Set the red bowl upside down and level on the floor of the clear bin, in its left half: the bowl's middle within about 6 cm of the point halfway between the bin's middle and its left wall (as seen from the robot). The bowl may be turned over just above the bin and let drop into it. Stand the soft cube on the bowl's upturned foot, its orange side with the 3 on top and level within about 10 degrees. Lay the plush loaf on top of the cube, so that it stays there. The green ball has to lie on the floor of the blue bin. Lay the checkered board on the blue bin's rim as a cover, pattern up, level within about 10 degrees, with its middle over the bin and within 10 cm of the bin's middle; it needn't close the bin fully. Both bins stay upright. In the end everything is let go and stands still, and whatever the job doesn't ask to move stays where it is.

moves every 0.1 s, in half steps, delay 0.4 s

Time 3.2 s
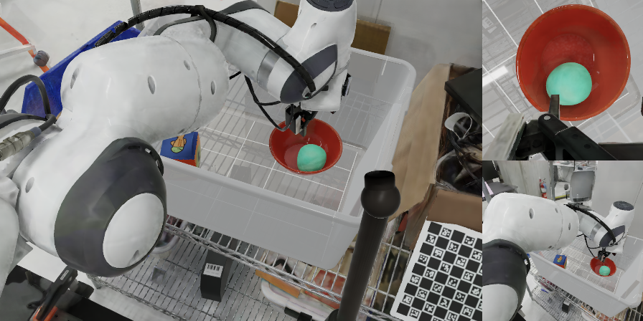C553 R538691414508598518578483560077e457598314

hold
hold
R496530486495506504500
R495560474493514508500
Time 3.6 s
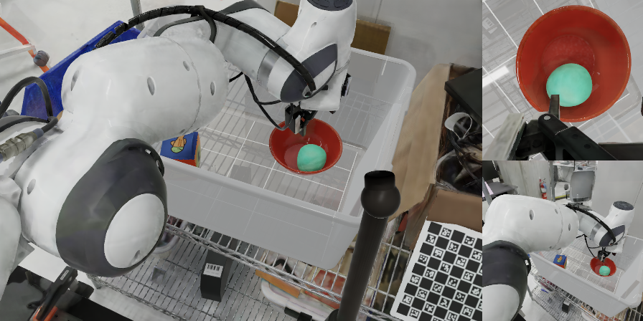C553 R538692414508598517579483559077e457599314

R497584473491518507500
R500598477492516505500
R503598490496510502500
R507592504499506502500
R512582514
R516576516
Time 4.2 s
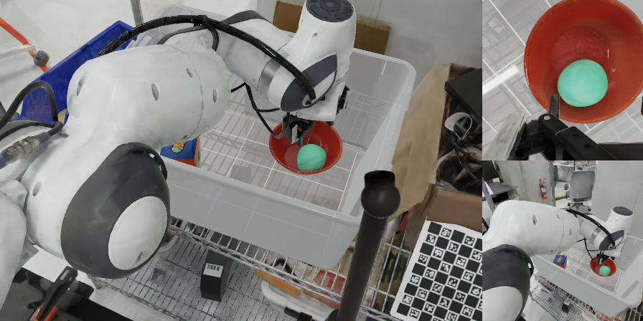C553 R537699411505599513583488555077e458602314

R516556516
R514538515
R513520513505502499460
R510506511504502500460
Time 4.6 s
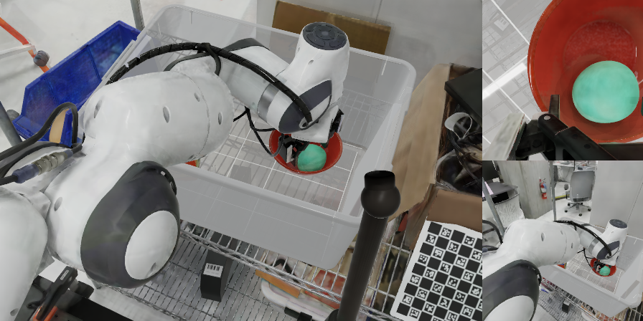C553 R536713409504599510585491552077e459611315

R509500508504500500460
R509496505504500500460
R506498501503500502460
R506500501502500501460
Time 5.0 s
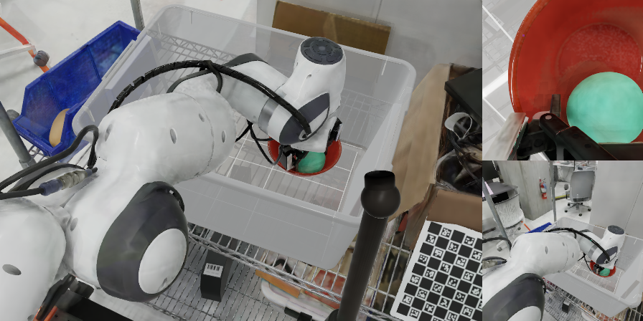C553 R537720410505599510585490552070e460620315

R503462502503500502460
R501424503503500502460
R490384501504498505490
R477354496502496508490
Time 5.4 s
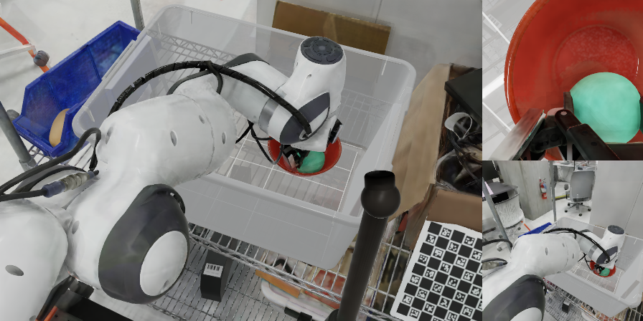C553 R537720411506599511585490552055e460620315

R457342486502494513490
R438340482503492515490
R412354481503490515490
R391370480503490515490
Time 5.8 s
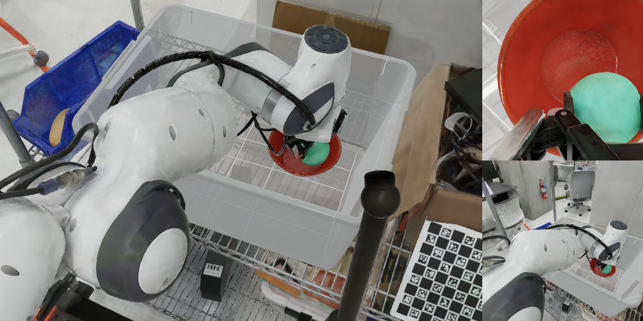C553 R539711413507599513585487551055e460616315

R365388481503490515490
R347402480503488515490
R337410478503488515490
R335412477503488515490
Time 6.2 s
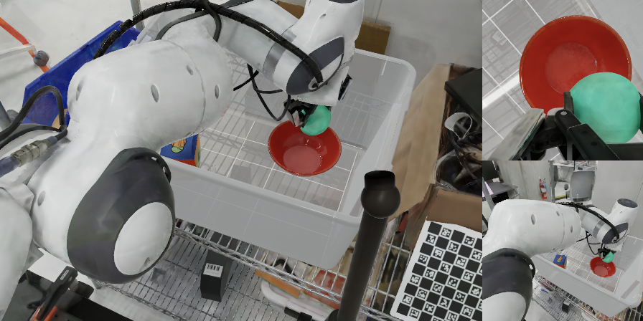C553 R535688415502599517585489552055e458600313

R336412475504490514490
R339412475504492514490
R341416479504494514490
R342422481504494514490
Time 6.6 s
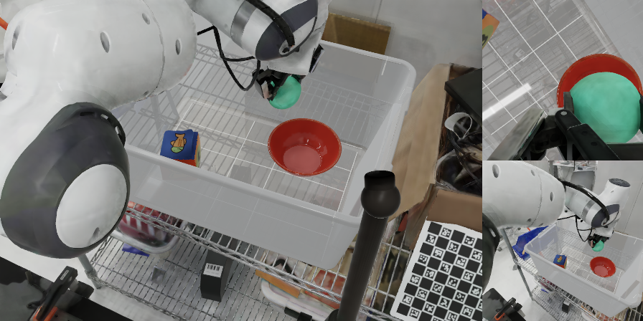C553 R520674418496598519584493554055e451585312

R344434489504494514490
R345444495502494513490
R346456505502494513490
R347464512502496513490
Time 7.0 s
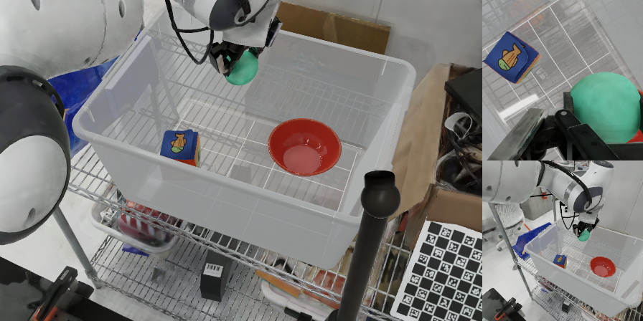C553 R497659421489597522581496559055e441571307

R350474523502496513490
R350482530503496511490
R354492539503494511490
R357498550506496510490
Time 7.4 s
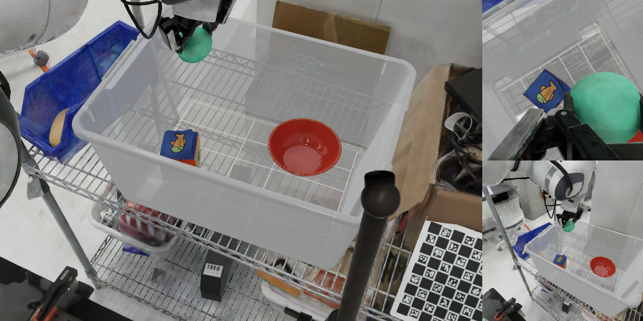C553 R478650425483596524579498561055e436564303

R368510559505498508490
R378522570506500506490
R391544571
R400560571
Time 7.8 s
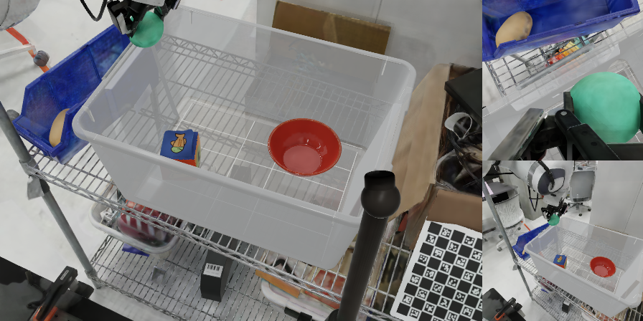C553 R453647432475594525577503564055e430564304

R413578565503506499490
R421588560502508497490
R436600550500510493490
R444610544499512490490
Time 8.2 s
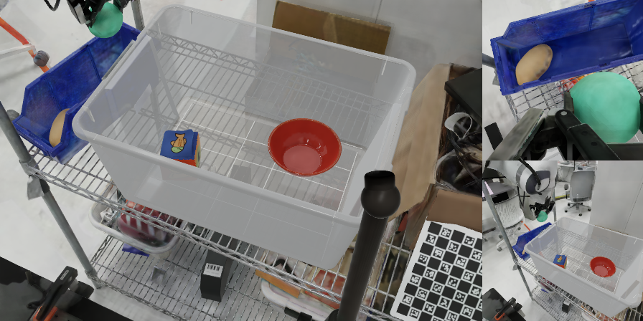C553 R434649441471592526575505565055e425567308

R461606535498512487490
R475600527497512485490
R489576519499510486490
R496552514501506487490
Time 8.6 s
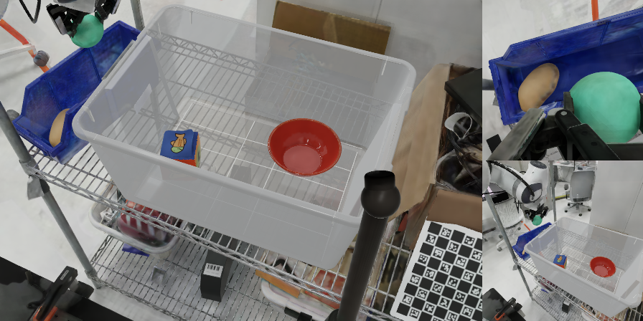C553 R424660447471592526577506563055e422574314

R503526511502504489490
R507508509502502489490
R506500506502502489490
R504500505502500489490
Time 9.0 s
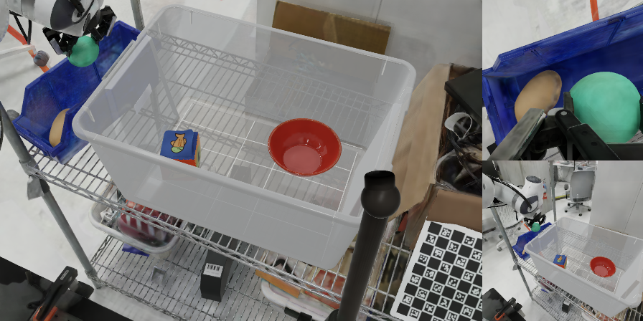C553 R417677451475594525581506559055e418583320

R502502501501500491490
R502504501501500491490
R500504500502500492490
R500504500
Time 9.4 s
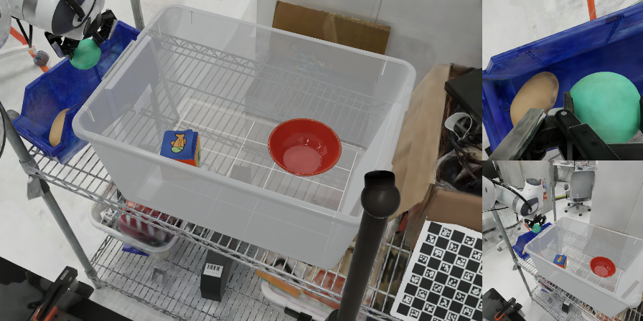C553 R417678452476594525582505558055e418585321

R501504498
R503504495
R504502493
R504500493
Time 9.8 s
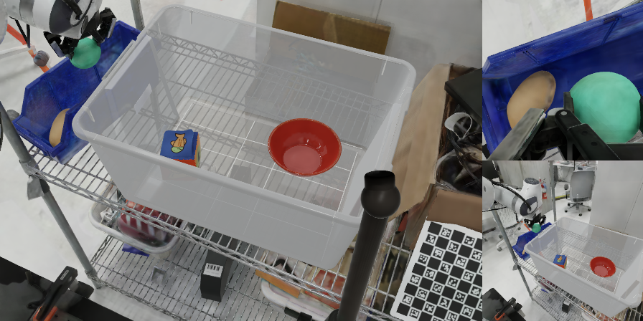C553 R417678452479594526582502558055e417585321

R501498494
R499496495
R498494496
R498494496
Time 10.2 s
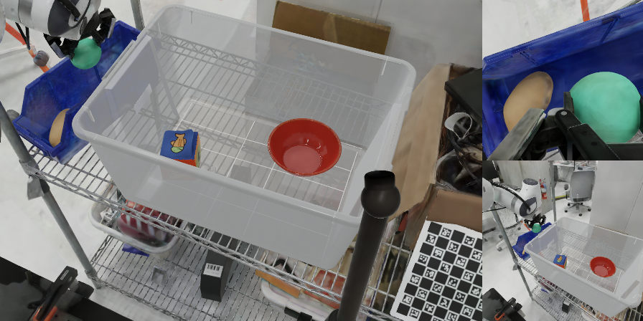C553 R418679453481594526582501558055e416585321

R498494496
R498494496
R498496496
R498498496
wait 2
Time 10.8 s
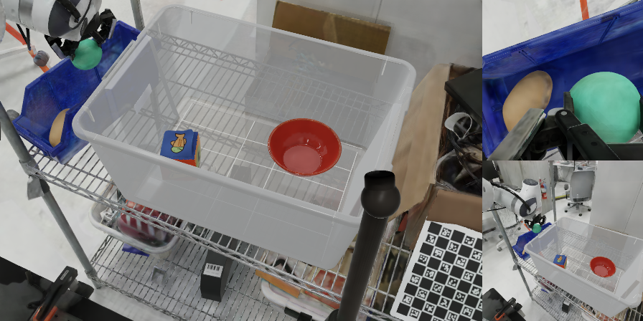C553 R418679452481595526582501557055e417585321

hold
hold
hold
hold
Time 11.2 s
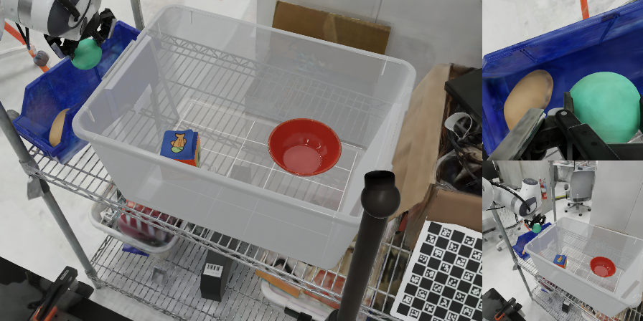C553 R418679452481595526582501557055e416584321

hold
R501524503497502494490
R501546503494504487490
R500572507492506482490
R499592513492510479490
R495608527496508484490
R496616542500506488490
R497620552502504492490
R502622557502504492490
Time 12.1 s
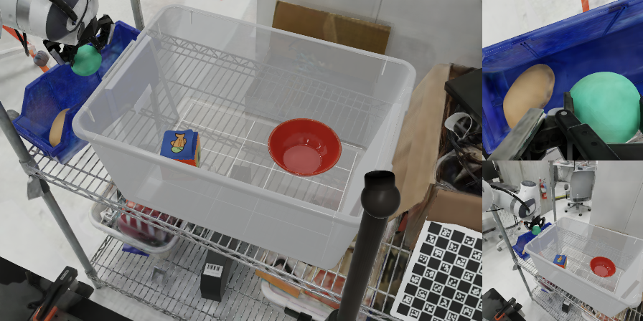C553 R417682450483596524582500558055e416585321

R501618558504504493490
R498614559505504496490
R498588550505504496490
R501564542505504496490
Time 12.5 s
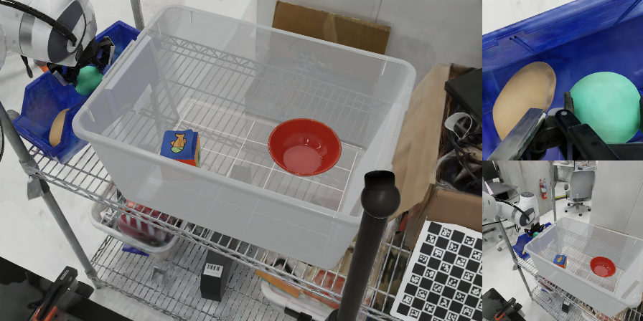C553 R415699451488597520583498556055e413596325

R501538533504502498520
R501518526502502497520
R502508520501502498520
R502506513499502497514
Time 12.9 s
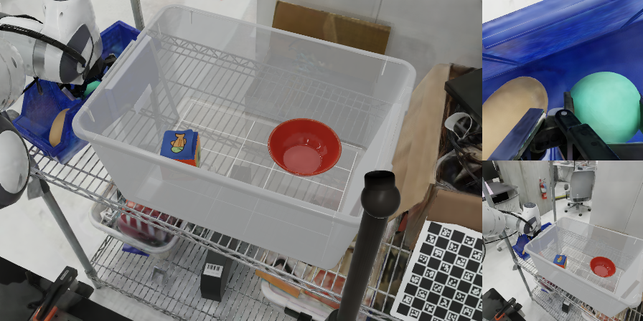C553 R415713455490597521583497556055e413611328

R502508508498502499505
R501512505
R501508510
R499496518
